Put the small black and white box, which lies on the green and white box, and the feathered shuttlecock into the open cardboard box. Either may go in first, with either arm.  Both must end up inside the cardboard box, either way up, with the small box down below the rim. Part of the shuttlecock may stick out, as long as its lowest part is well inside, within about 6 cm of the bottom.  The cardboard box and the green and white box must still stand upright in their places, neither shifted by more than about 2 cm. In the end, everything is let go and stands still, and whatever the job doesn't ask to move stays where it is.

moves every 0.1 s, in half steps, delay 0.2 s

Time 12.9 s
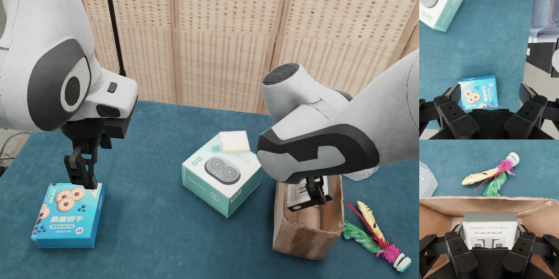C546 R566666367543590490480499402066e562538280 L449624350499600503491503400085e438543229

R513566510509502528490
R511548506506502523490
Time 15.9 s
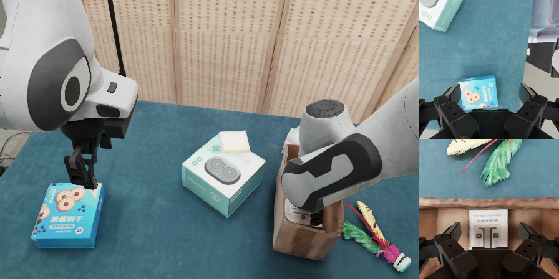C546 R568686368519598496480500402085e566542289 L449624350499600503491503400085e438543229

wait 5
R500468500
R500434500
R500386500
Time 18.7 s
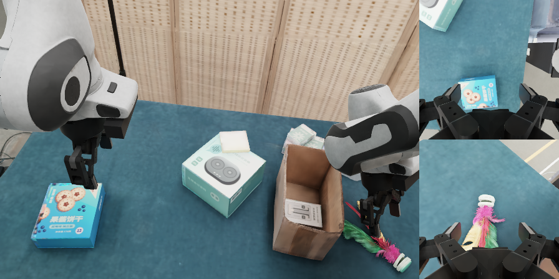C546 R605680350530583453421494439085e573545294 L449624350499600503491503400085e438543229

R523518511496508482500
R520502514497504486500
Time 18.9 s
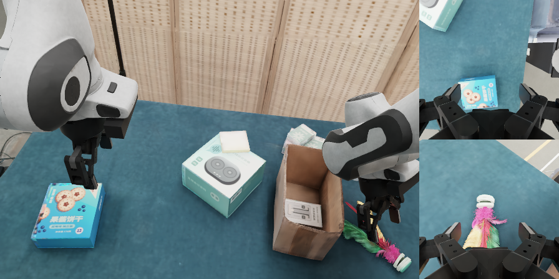C546 R606684349530581450418495443085e573547297 L449624350499600503491503400085e438543229

R520494514499500487500
R520490511500500489500
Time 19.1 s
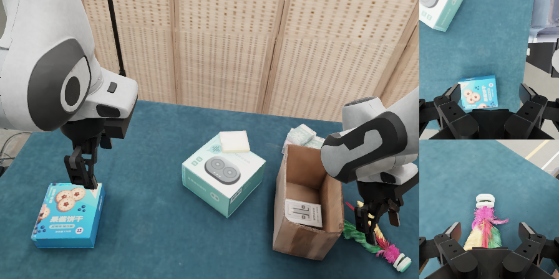C546 R606685350531581449418496443085e573548299 L449624350499600503491503400085e438543229

R518490510497500489500
R514492506497500492500
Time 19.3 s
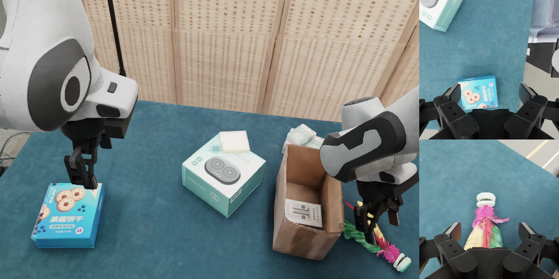C546 R606685350532580450418497443085e573548299 L449624350499600503491503400085e438543229

R508496503497500494500
R504500501
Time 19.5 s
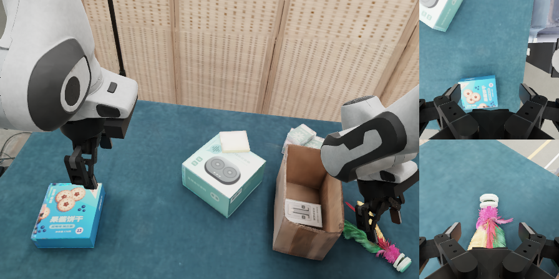C546 R608684351534580450418499443085e573548299 L449624350499600503491503400085e438543229

hold
hold
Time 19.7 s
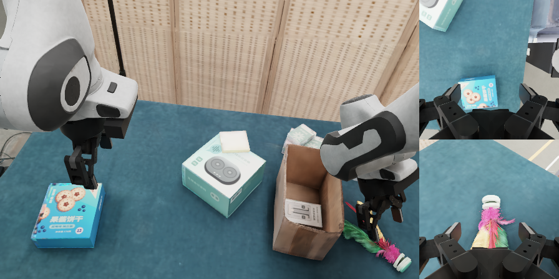C546 R608684351535579449418500443085e573548300 L449624350499600503491503400085e438543229

hold
hold
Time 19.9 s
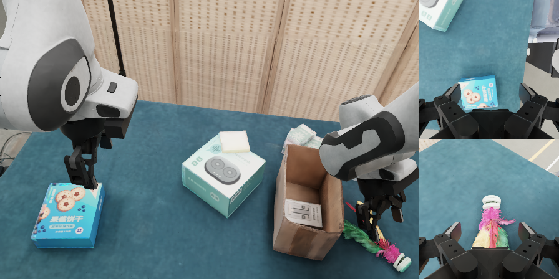C546 R608684351535579449418500443085e573549300 L449624350499600503491503400085e438543229

hold
hold
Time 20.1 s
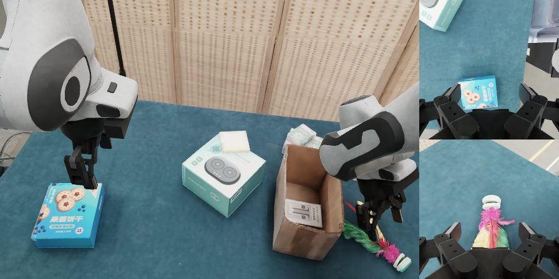C546 R608684351535579449418500443085e573549300 L449624350499600503491503400085e438543229

R506520486500502500481
R511536475500502500481
R517548466500502500484
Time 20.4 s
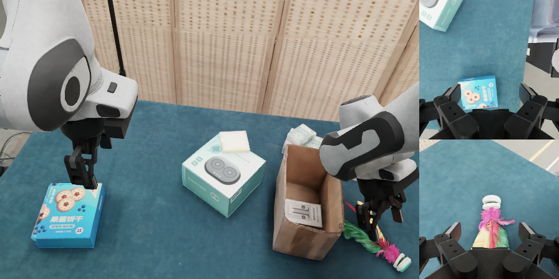C546 R608684351535578449418500443082e573549300 L449624350499600503491503400085e438543229

R513544470501502501493
R510544476
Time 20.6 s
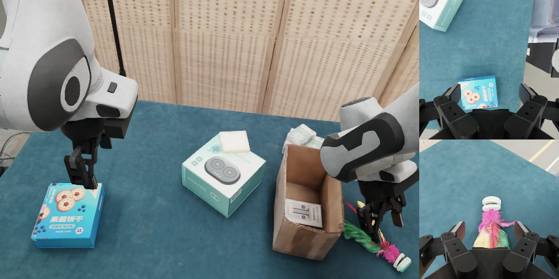C546 R610686349535577447417500444066e573550301 L449624350499600503491503400085e438543229

R507538482506500503500
R507536484506500503500
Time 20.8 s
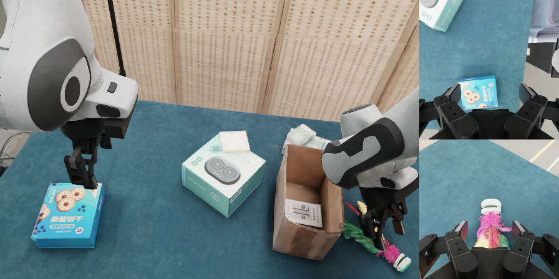C546 R611689347535577446417499445066e574550303 L449624350499600503491503400085e438543229

R506532483506500503500
R504530484506500503500
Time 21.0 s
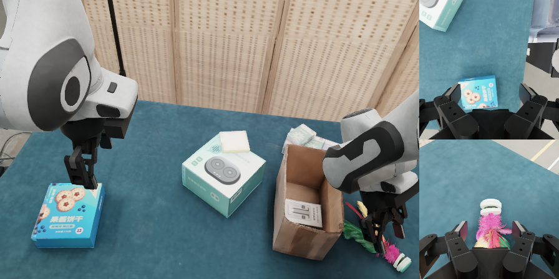C546 R611691346535577446417499444066e574551303 L449624350499600503491503400085e438543229

R506528486506500503500
R504528487506500503500
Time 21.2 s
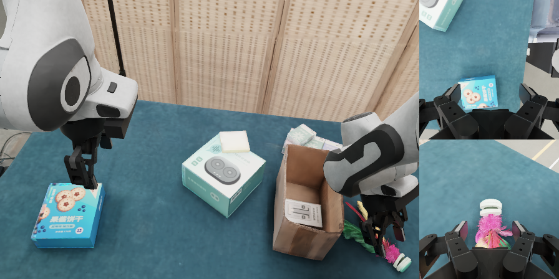C546 R612693345535577446417499445066e574552304 L449624350499600503491503400085e438543229

R504528487507502504500
R503524489507502504500
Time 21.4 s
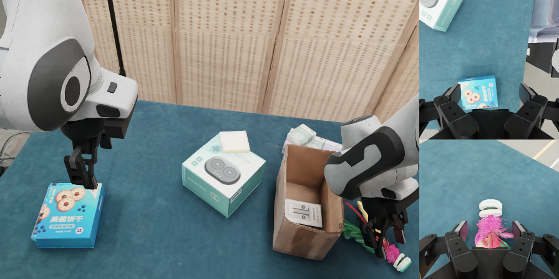C546 R612694344535577446417499445066e575552305 L449624350499600503491503400085e438543229

R500520492506500503500
R500514494506500503500
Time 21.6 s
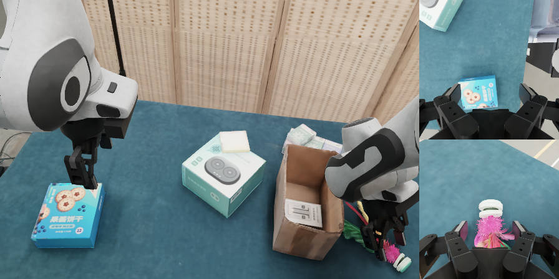C546 R613695344535577446417499445066e575552305 L449624350499600503491503400085e438543229

R497512497506500503500
R497512497506500503500
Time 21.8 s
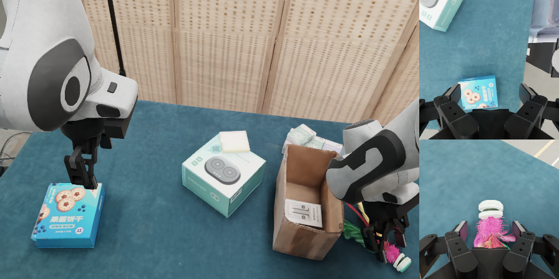C546 R613695343535577446417499445066e575553305 L449624350499600503491503400085e438543229

R497510497506500503500
R499508496506500503500
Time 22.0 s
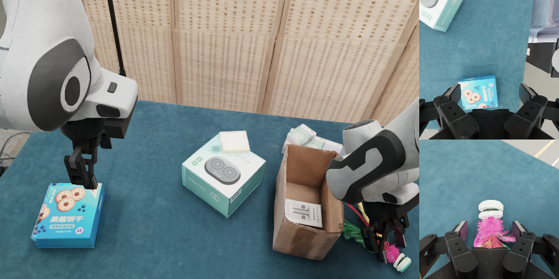C546 R613696343535577447417500445066e575553305 L449624350499600503491503400085e438543229

R499506496
hold
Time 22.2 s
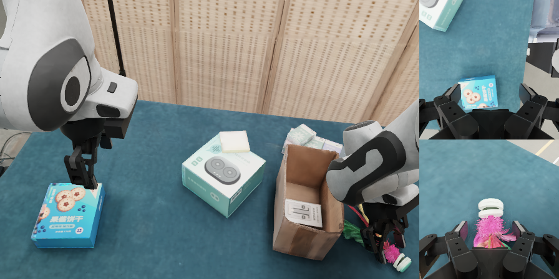C546 R613697343535578448417500445066e575553305 L449624350499600503491503400085e438543229

R497498500
R496494501
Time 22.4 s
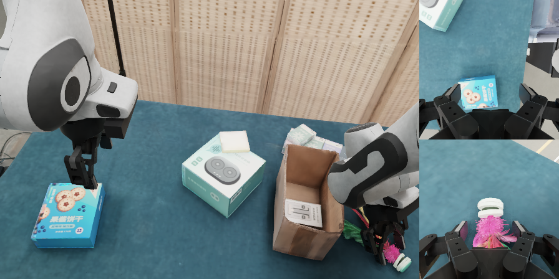C546 R613698343534578448417500445066e576553305 L449624350499600503491503400085e438543229

R496494501
R496494501
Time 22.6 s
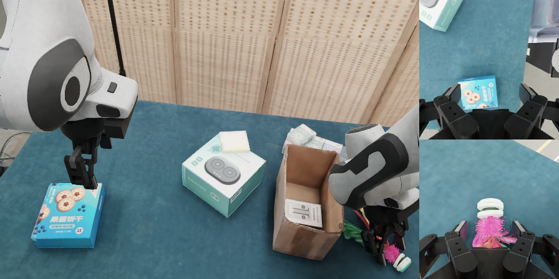C546 R613698343534579448417500445066e576553305 L449624350499600503491503400085e438543229

R497494500
R499494499
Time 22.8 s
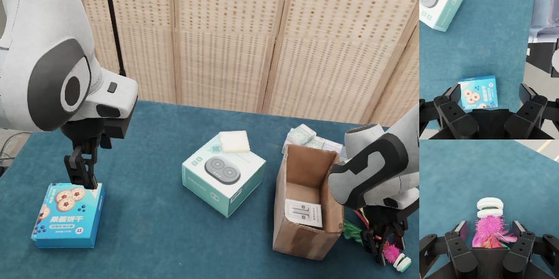C546 R613698343534579449417500445066e576553305 L449624350499600503491503400085e438543229

R500496497
R501498496
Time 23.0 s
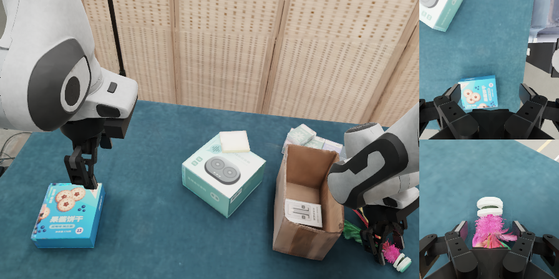C546 R612697343534579449417500445066e576552305 L449624350499600503491503400085e438543229

hold
hold
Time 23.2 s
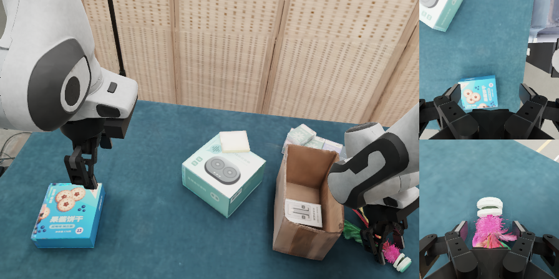C546 R613697343534579449417500445066e576552304 L449624350499600503491503400085e438543229

hold
hold
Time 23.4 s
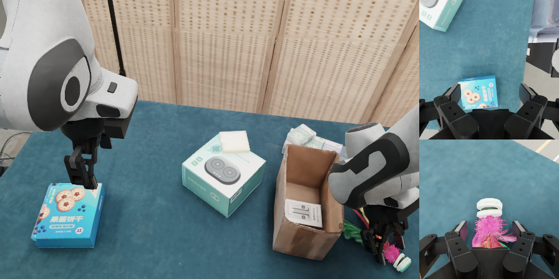C546 R613697343534579449417500445066e576552304 L449624350499600503491503400085e438543229

hold
R500500500500500500460
R500500500500500500460
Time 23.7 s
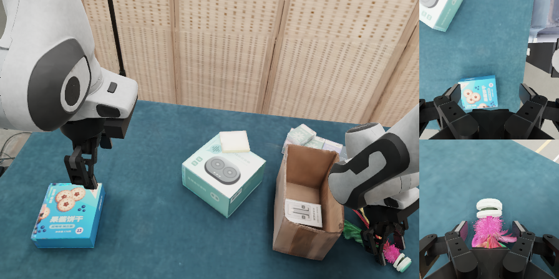C546 R613697343534579449417500445066e576552304 L449624350499600503491503400085e438543229

R500500500500500500460
R500500500500500500460
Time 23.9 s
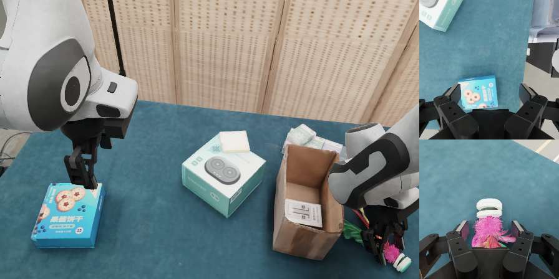C546 R613697343534579449417500445055e576552304 L449624350499600503491503400085e438543229

R500500500500500500460
R501500501500500500463
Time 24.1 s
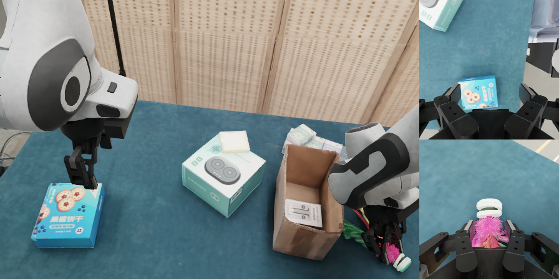C546 R612697343534579449417500445037e576552304 L449624350499600503491503400085e438543229

R503502500499500499471
R503502500499500499480
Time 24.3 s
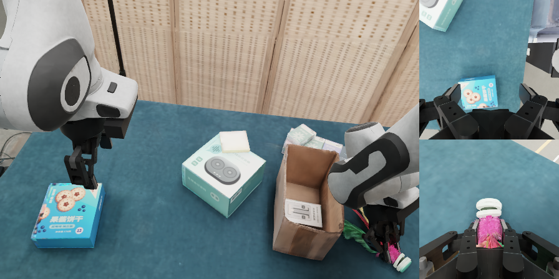C546 R612696343534579449417500445018e576552304 L449624350499600503491503400085e438543229

R503504500499500499484
R503504500500500500484
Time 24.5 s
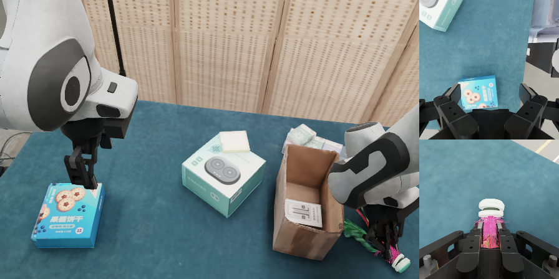C546 R612696343534579449417500445016e576552304 L449624350499600503491503400085e438543229

R503504500500500500484
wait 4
R501472501
R501442501500500503490
R500396500506492520490
R497354503511482537490
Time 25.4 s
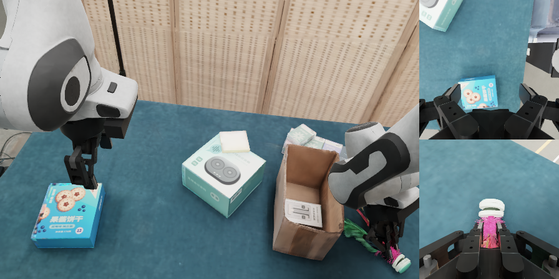C546 R613695343534579449417500444016e576551303 L449624350499600503491503400085e438543229

R492324500520476551490
R487308490524474558490
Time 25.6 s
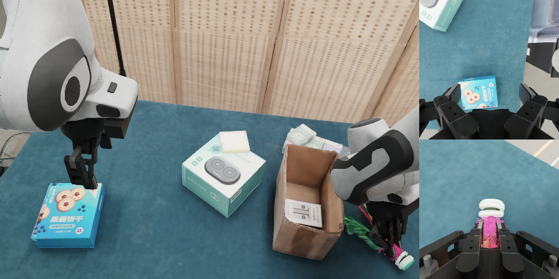C546 R614690344532581451419497442016e576548298 L449624350499600503491503400085e438543229

R472308489527470558490
R458316489528468557490
